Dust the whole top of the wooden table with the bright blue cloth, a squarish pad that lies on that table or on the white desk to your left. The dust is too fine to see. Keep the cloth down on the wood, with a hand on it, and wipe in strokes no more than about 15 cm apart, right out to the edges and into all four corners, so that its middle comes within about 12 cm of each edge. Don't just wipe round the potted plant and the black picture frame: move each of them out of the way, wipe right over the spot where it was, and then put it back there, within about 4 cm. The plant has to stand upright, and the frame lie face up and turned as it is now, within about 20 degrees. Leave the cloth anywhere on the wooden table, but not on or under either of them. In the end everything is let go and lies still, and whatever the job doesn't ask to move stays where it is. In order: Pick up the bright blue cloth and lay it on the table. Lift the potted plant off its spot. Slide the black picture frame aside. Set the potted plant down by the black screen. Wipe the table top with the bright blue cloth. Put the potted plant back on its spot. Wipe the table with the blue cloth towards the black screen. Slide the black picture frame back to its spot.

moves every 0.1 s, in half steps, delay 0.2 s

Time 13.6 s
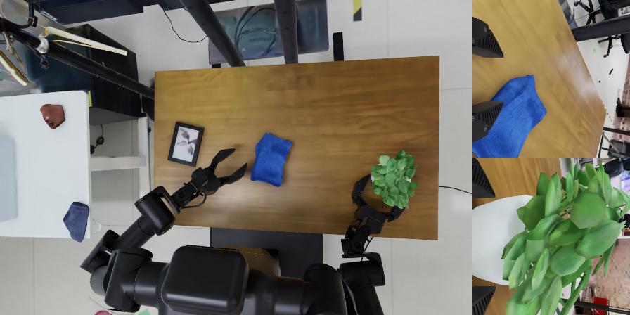C578 R573775234545535582588500452108e550701116 L440764248558556560572500431060e343717151

R512496521500500500460e497510506 L350508477506460497500e515414379
R505496509500500500460e492506497 L348510477508458497500
R500498500502500500460 L354512476510462497500
R500498502502500500460 L362508477515466496500
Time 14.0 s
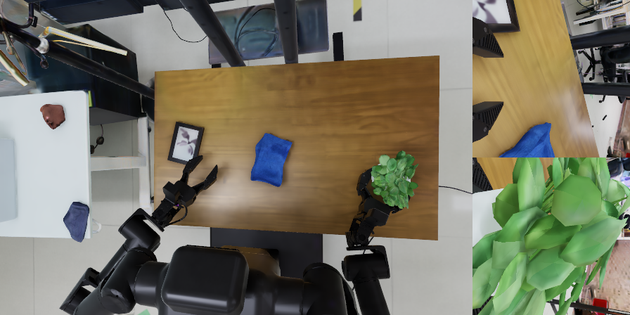C578 R575775238545535582588500452093e551703119 L411766244540551576589500454060e343701129

R500498502500500500460 L385510481515472496500
R500498500500500500460 L407514484514476498500
R500484500 L450520495510486499500e536522482
R500472500 L482530500504494498500e525530497
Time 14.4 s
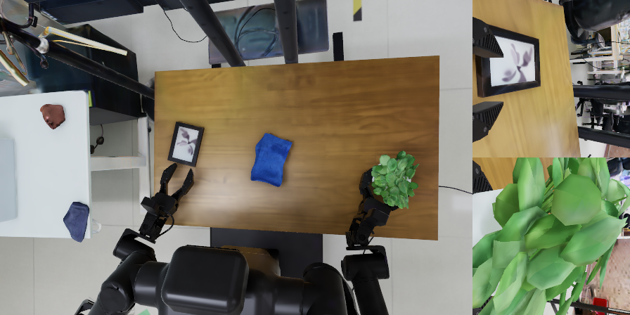C578 R575775238545535582588500452094e551703118 L388768239525543587596500473060e350695117

R502466502 L497510508
R502468502 L497496508
R502478502500500498460 L499488508
R500490502500500498460 L499490506
